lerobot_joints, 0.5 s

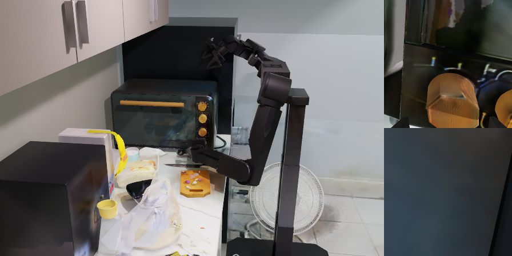R joints -106 77 75 -140 -76 -31 81, 341 -288 463, 77 2 -63, 35 -85 40, 99. L joints 15 -20 -41 90 115 11 -51, 337 -47 74, -1 -99 -14, 16 -13 98, 53. Camera 134 1776 839, 13 -93 -34, -99 -14 0
{"right_j1.pos": -106.3, "right_j2.pos": 76.9, "right_j3.pos": 75.3, "right_j4.pos": -140.4, "right_j5.pos": -75.6, "right_j6.pos": -31.4, "right_j7.pos": 81.3, "right_grip.pos": 99, "left_j1.pos": 15.3, "left_j2.pos": -19.5, "left_j3.pos": -41.4, "left_j4.pos": 90.0, "left_j5.pos": 114.5, "left_j6.pos": 11.4, "left_j7.pos": -50.9, "left_grip.pos": 53}

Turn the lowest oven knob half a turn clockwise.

{"right_j1.pos": -106.3, "right_j2.pos": 76.9, "right_j3.pos": 75.3, "right_j4.pos": -140.4, "right_j5.pos": -75.6, "right_j6.pos": -31.4, "right_j7.pos": 81.3, "right_grip.pos": 99, "left_j1.pos": 15.6, "left_j2.pos": -18.3, "left_j3.pos": -41.8, "left_j4.pos": 89.7, "left_j5.pos": 113.2, "left_j6.pos": 11.4, "left_j7.pos": -50.2, "left_grip.pos": 55}
